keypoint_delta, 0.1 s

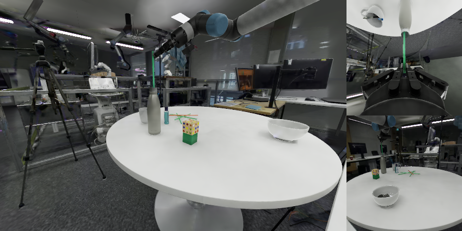R -79 -128 635, -79 58 -21, 26 1 -97, 7. Camera 270, 0 26 97, 100 -1 0

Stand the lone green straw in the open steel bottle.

R501522499502501493498501507
